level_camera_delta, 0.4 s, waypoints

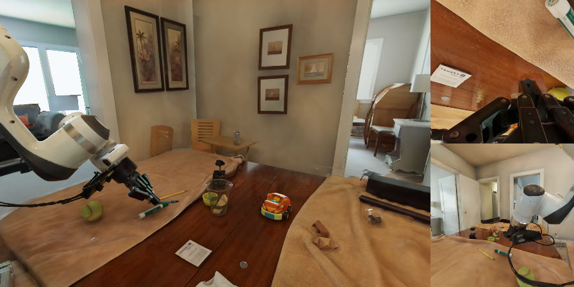R -197 357 605, 64 76 2, -8 4 100, 7. Camera 445, 0 27 96, 100 1 0

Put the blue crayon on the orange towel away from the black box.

R441490537505507500494
